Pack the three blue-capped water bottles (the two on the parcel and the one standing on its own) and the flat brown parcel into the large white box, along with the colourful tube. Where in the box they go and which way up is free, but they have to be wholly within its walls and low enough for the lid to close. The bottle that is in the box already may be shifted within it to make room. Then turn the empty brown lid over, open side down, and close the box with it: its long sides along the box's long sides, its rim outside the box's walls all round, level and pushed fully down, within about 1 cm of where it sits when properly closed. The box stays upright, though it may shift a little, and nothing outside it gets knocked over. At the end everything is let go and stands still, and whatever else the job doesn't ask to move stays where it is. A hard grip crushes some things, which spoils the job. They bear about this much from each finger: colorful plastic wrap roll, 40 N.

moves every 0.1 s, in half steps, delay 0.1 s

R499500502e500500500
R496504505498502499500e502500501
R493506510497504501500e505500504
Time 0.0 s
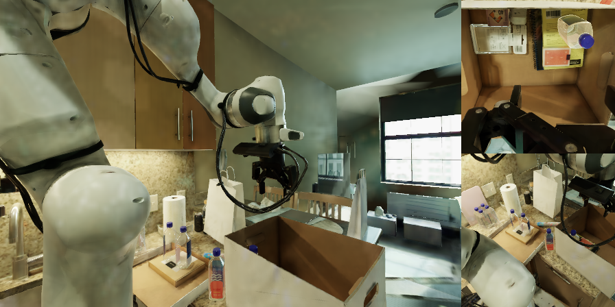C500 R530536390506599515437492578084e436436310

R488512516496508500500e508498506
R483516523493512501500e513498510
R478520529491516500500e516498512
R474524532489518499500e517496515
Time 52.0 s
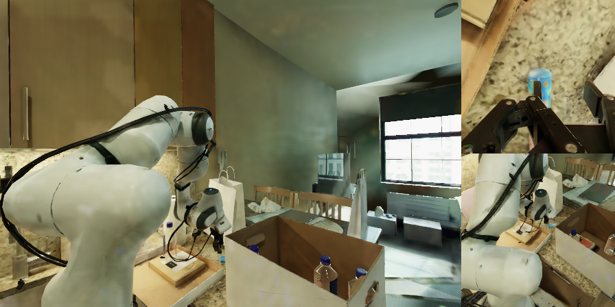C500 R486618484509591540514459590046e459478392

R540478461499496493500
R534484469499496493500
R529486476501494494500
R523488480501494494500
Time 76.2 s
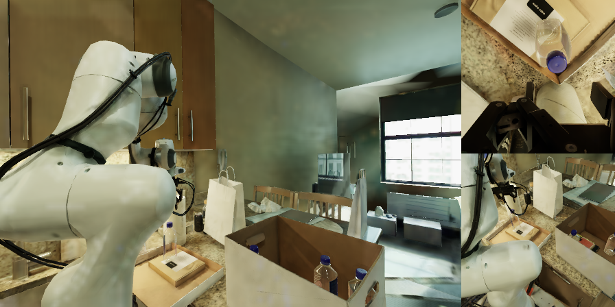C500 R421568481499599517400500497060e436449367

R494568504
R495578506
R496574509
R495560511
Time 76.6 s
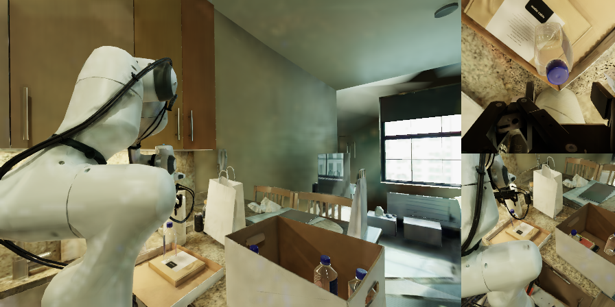C500 R421578480499599517400499497060e436451370

R497548512
R497530512
R496522514
R496518514
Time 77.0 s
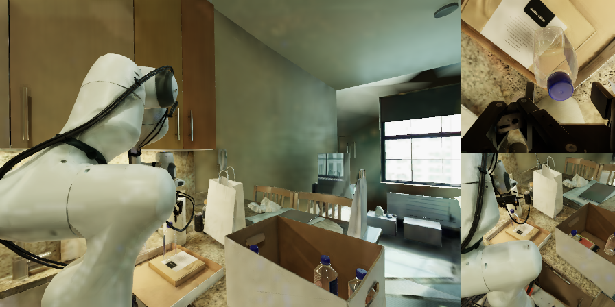C500 R420584480499599517400499497060e435454374

R497520516
R497522516
R496524518
R496522518
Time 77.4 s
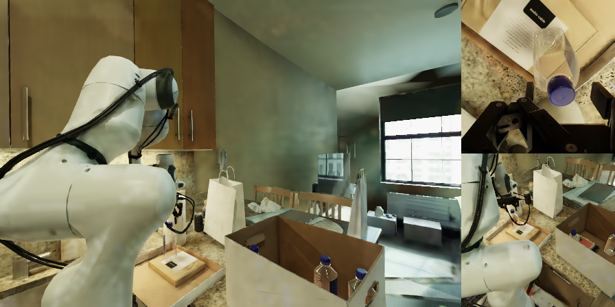C500 R420586480499599517400499497060e435455375

R496516518
R498510519
R498506519501502498460
R496504518501502498460
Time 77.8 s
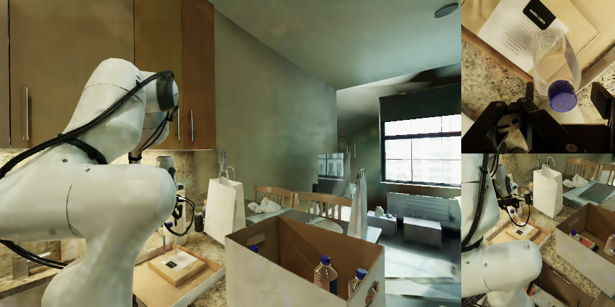C500 R420588480499599517400499497057e435456376

R496504518501502498460
R497504516501502498460
R498504514501502498463
R498504510499502497470
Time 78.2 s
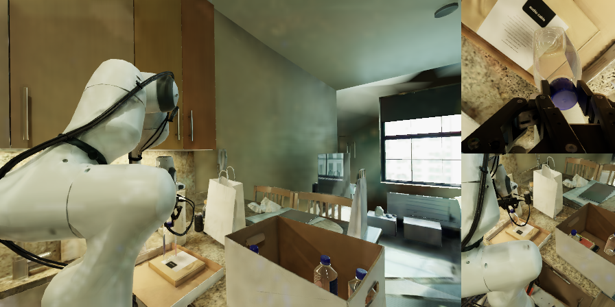C500 R420588482499598518400499497030e435456376

R499504506499500497470
R500504500499500497470
R503504497
R504502495
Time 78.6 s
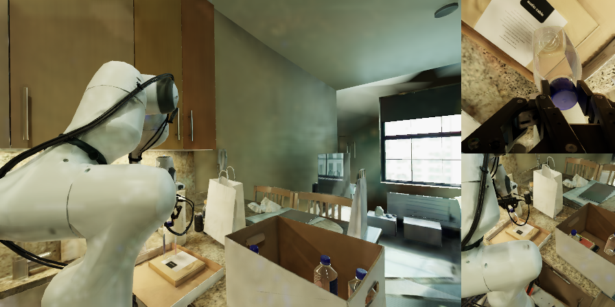C500 R419588483499598518400499497030e434457377

R505502494
R505502494
R505502494
R504502495
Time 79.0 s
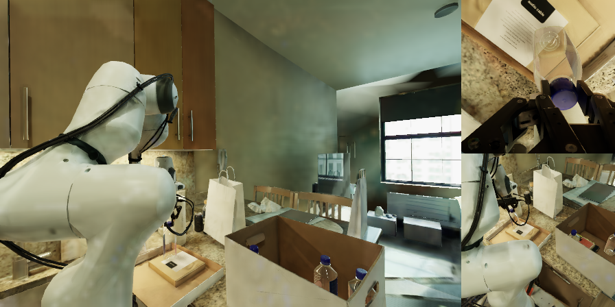C500 R420588483500598518400500497030e434457377

R503502495
R503502495
R503502495
R503502495
R503502495
R502500496
R502500496
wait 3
R501476498
R501450498
R499406497
R497364503
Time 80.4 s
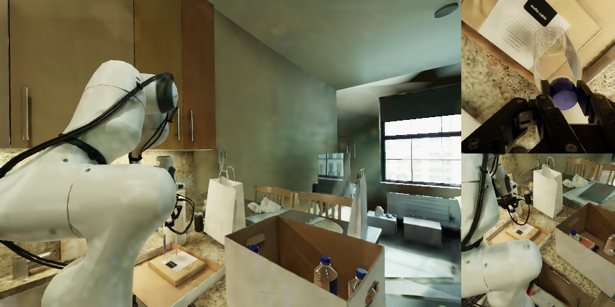C500 R421586482501599515400501498030e434455375

R494328508
R492358507505498503490
R490356507505498503490
R494356504505498503490
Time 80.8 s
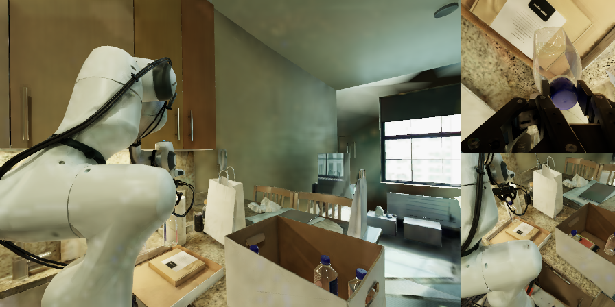C500 R421567482501599515400501499030e436449367

R496342505505498504490
R507328499505500504490
R519322493506502505490
R541332479506504505490
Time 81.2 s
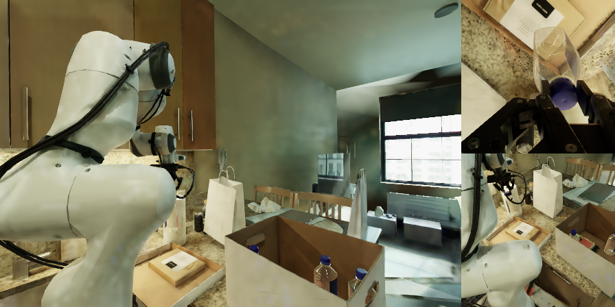C500 R423546481502599515400502500030e438444358

R557344467506508505490
R567378460506508505490
R568406459506508505490
R564430457506508505490
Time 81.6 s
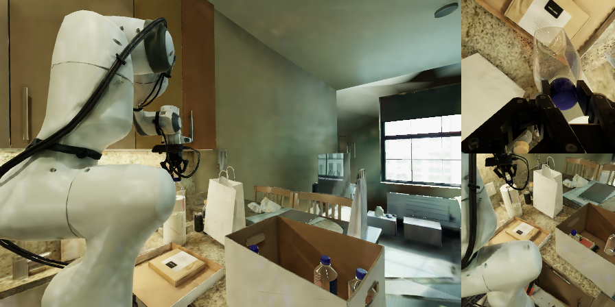C500 R434528475503599515400502507030e441439348

R542454466506502505490
R543466465506502505490
R549470461506504505490
R561470453507506503490
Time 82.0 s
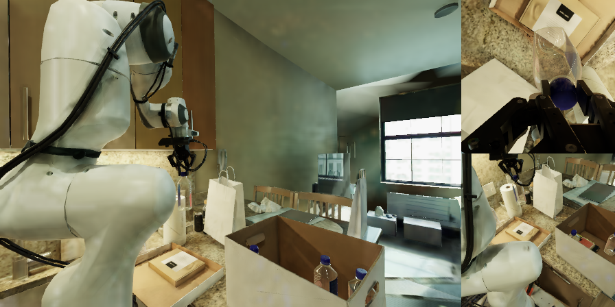C500 R444524470504599514401502513030e443437342

R548472463507504503490
R550474459507504503490
R555478457507504503490
R566480453508506502490
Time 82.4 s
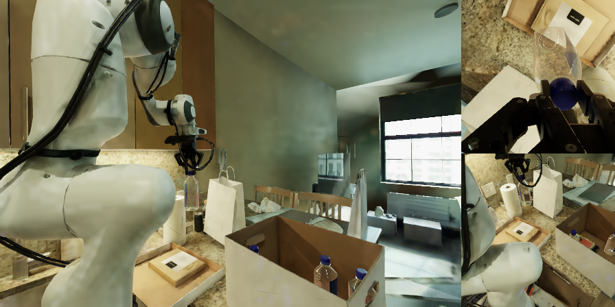C500 R453522464504599514402501519030e444436337

R553480463508502502490
R553480461508502502490
R556480460509504500490
R567482456509506500490
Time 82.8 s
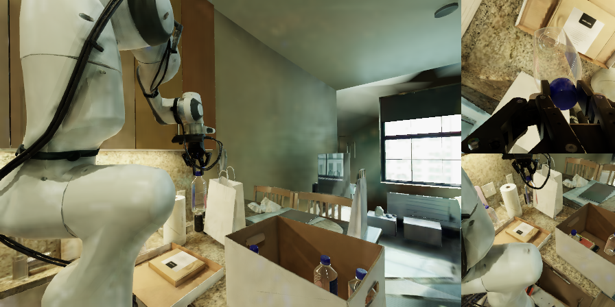C500 R464522458504599513403501525030e446436332

R551482466509502500490
R554480465511502501490
R558480465511504501490
R569480461511506501490
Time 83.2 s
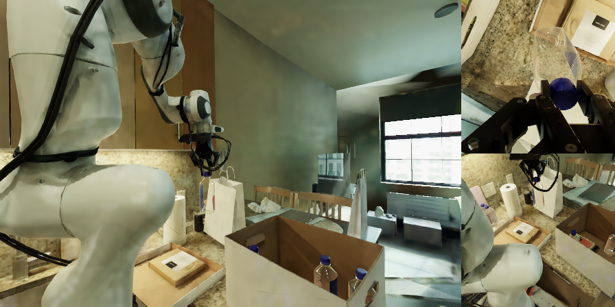C500 R474522451505599512405501531030e447435327

R554480470511502501490
R556480469511502501490
R559480468510504498490
R568482463510506498490
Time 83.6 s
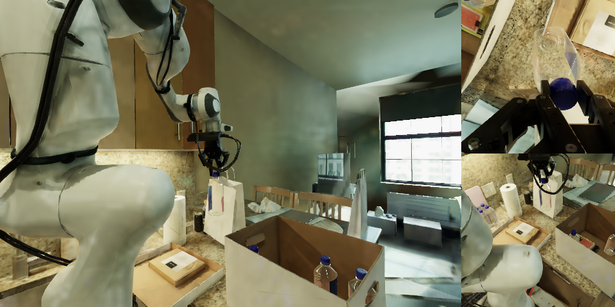C500 R484522445506599512407501536030e448435323

R553482472510502498490
R555480471510502498490
R560480470510504498490
R570480464510506498490
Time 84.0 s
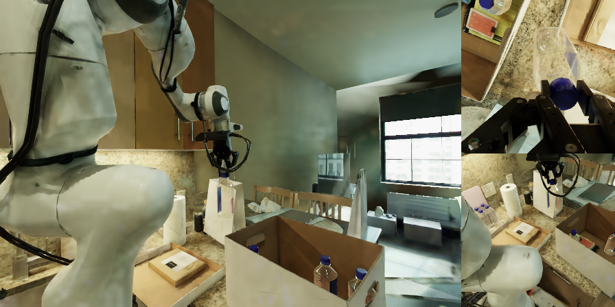C500 R494522439507599511409501542030e448435320

R555480472510502498490
R557480471510502498490
R560480470510504498490
R571480467510506498490
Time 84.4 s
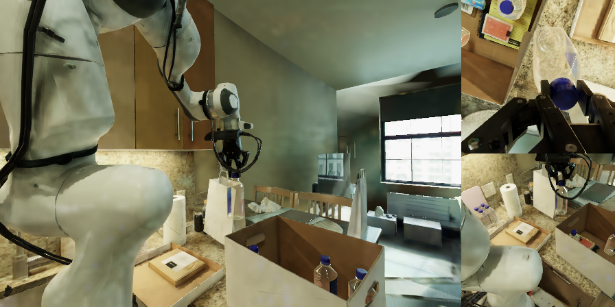C500 R504522433507599511412501547030e449435319

R556480473510502498490
R559480472510502498490
R562480471510504498490
R571480467511506496490
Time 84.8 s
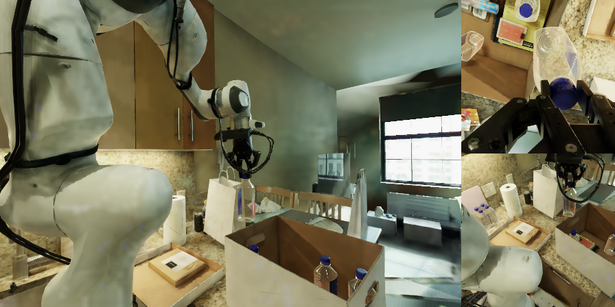C500 R514523427507599511415501552030e450435317

R557478476511504496490
R561478478511504496490
R566476477511504496490
R579476473509504495490
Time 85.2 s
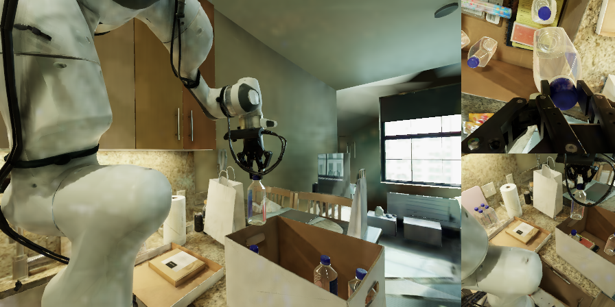C500 R523523420507599510418500558030e450435316

R567474483510502493490
R573474485510504493490
R577474485510504493490
R590474482508506493490
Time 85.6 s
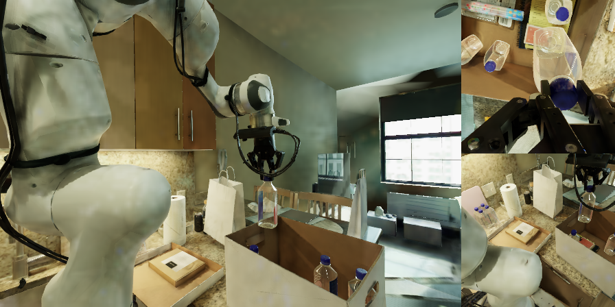C500 R532523413508599510422500562030e451435316

R577476491508504493490
R581478491508504493490
R586478491508504493490
R595478485508506493490
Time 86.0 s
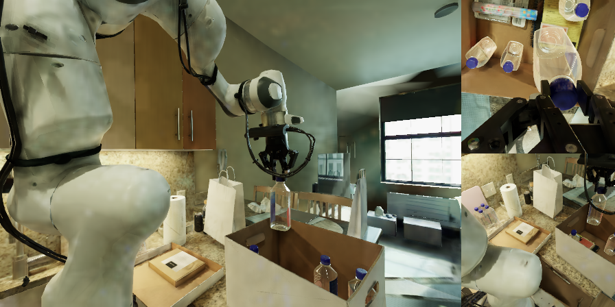C500 R542523407509599509425500566030e452436317

R580478493510504493490
R582478494509504495490
R586476496509506495490
R597476490509508495490
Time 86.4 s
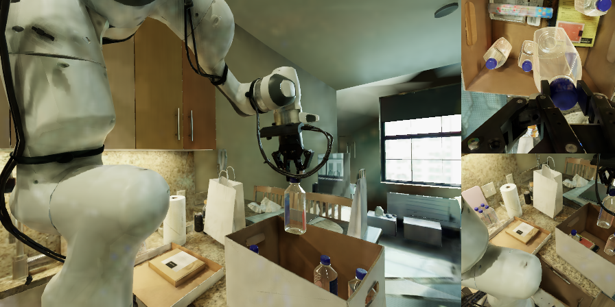C500 R552523401510599508429501571030e454436320

R581478496509504495490
R584482495509504495490
R586486491509506495490
R597486485510508493490
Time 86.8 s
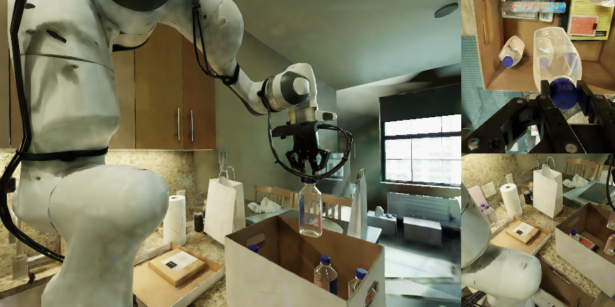C500 R562523395510599508434501575030e457436324

R582486494508504493490
R572510502508502493490
R563534511508500493490
R561556511508500493490
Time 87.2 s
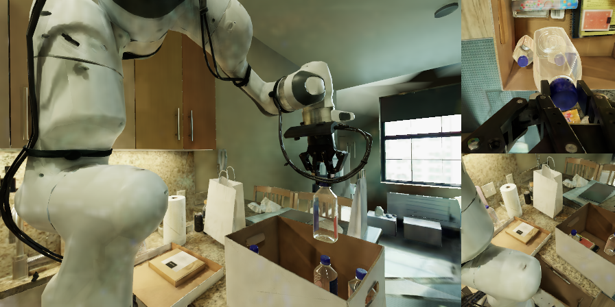C500 R570526390510599508437500578030e460437330

R553572514509498491490
R543582517509496491490
R530586521509496491490
R524562520509496491490
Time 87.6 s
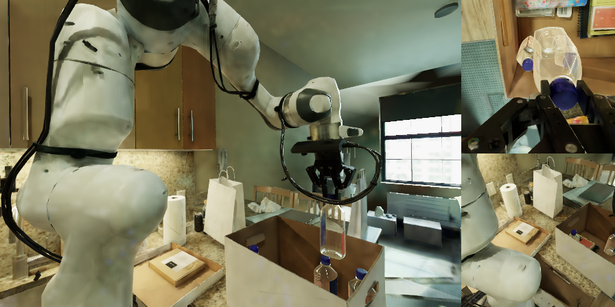C500 R574539389510599507438501579030e463439337

R522560519509496491490
R521562521510494492490
R521574521511494490490
R522558519511496490490
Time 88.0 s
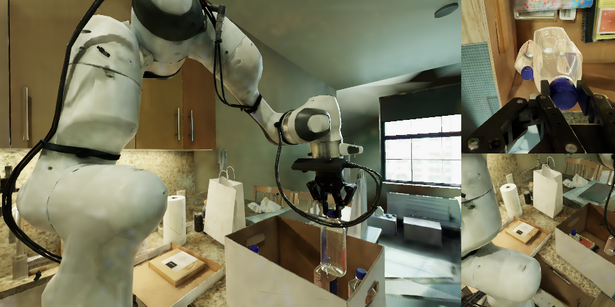C500 R574549389509599506438501579030e465441342

R520564518509496491490
R520568518510496492490
R522576519510496492490
R523560517510496489490
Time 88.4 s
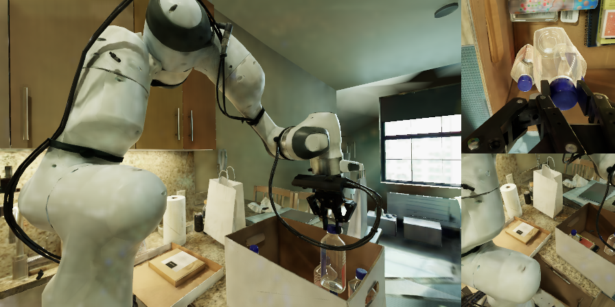C500 R574563390509599507438500579030e469444348

R524564515508496488490
R523568517510496489490
R523578517509496491490
R523560513509496491490
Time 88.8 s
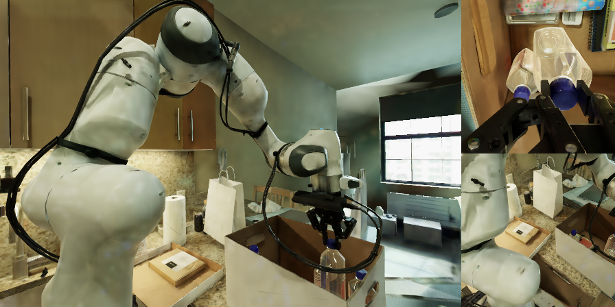C500 R574574390509599508438500578030e472447354

R525558512507496490490
R525550512508496488490
R526546514508496488490
R526536514507498490490
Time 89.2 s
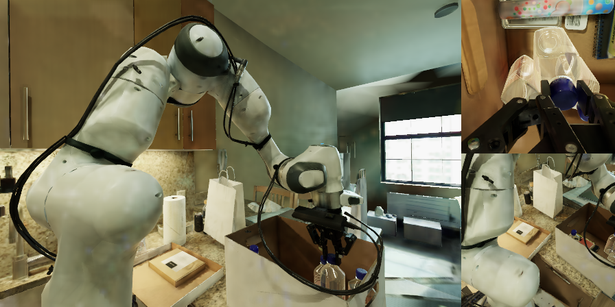C500 R574585390509599508438500578030e476451359

R525530512507498490490
R528522515509498491490
R530516516510498489490
R530508516510498489490
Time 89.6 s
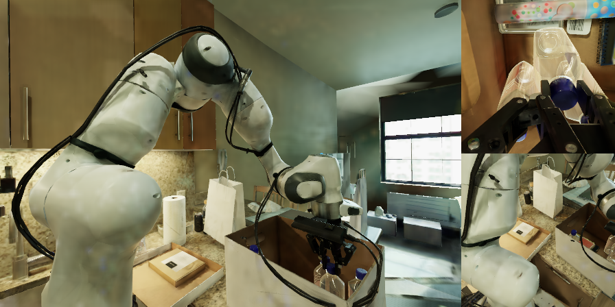C500 R573590390509599508438500578030e478454361

R530506516508498488490
R528510515507498490490
R526516514507498490490
R527522513506498492490
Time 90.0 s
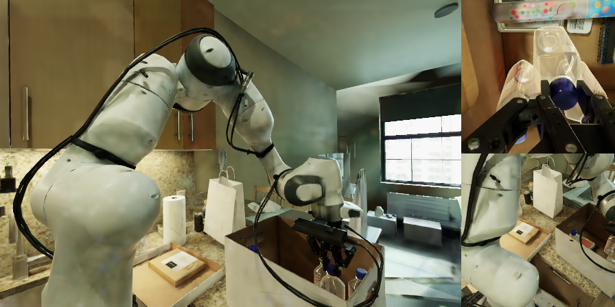C500 R574591390510599509438499578030e479454361

R525520512504498491490
R522520510504498491490
R520520509503498493490
R519518507503498493490
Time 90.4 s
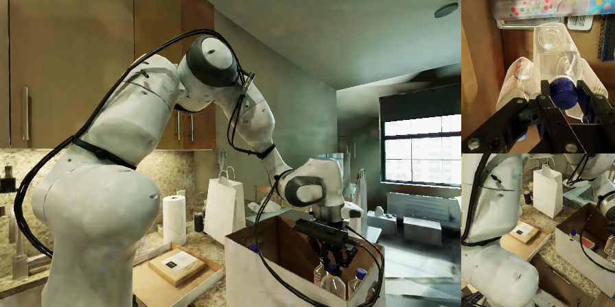C500 R575591391510599510438499578030e480455361

R517518506503498493490
R517518506503498493524
R517518506503498493524
R517518506503498493524
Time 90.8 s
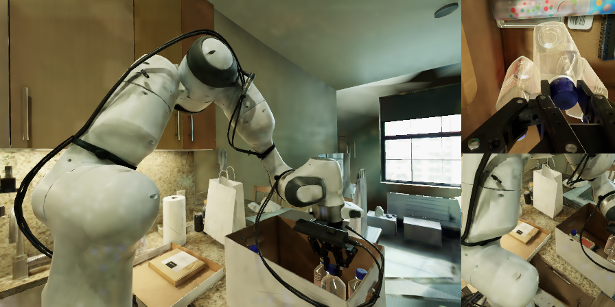C500 R575592391510599509438499578037e480456362

R519512507503498493517
R521500507503498493507
R518490508505498494500
R514484509504498495500
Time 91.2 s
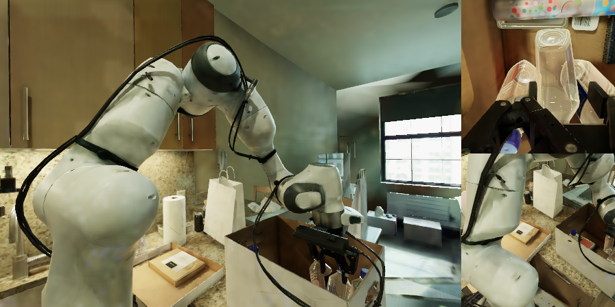C500 R576595391512599510437500578054e482457363

R506486505
R501490503
R495494502
R493496501
